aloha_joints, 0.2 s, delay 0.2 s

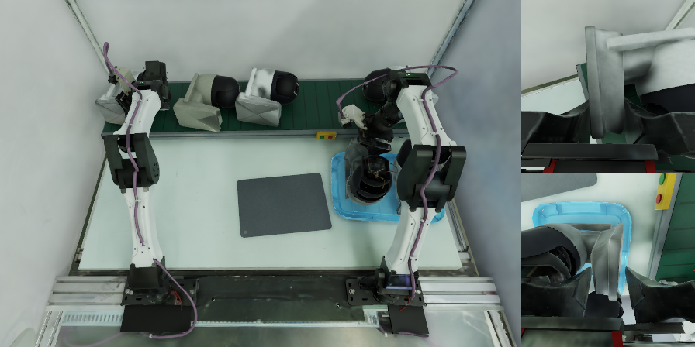R joints -3 119 112 -84 -20 -89, 397 -300 140, 2 34 -94, 100 -6 0, 58. L joints 3 140 128 -43 -57 -49, 556 461 126, 27 85 -46, 95 -31 -2, 42. Camera -175 8 951, 51 2 -86, 1 -100 -2
[0.046, 2.452, 2.235, -0.756, -0.998, -0.862, 0.49, -0.058, 2.069, 1.955, -1.458, -0.347, -1.558, 0.67]

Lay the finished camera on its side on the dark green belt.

[0.049, 2.450, 2.201, -0.727, -0.989, -0.848, 0.81, -0.055, 2.069, 1.952, -1.459, -0.347, -1.561, 0.05]
